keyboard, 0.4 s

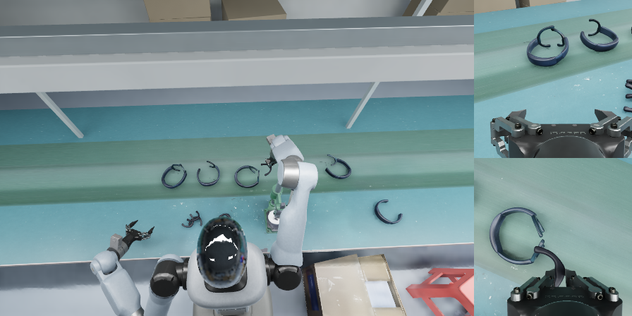R 197 1144 692, -5 98 19, 90 -4 44, 15. L -512 1248 379, 26 59 77, 94 2 -33, 103. Camera 1360, 0 84 55, 100 0 0

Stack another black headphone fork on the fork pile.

R> a47 f18 s23 q5 x15
